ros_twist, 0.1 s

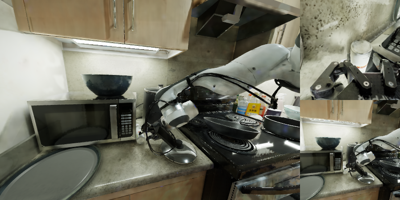R 747 226 -8, 55 53 -65, 16 69 70, 57. Camera 264 424 335, 88 -43 -21, -43 -90 3

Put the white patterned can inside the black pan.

twist: {linear: {x: 0.011, y: 0.015, z: -0.018}, angular: {x: 0.00, y: 0.00, z: 0.00}}
gripper: {position: 0.058}
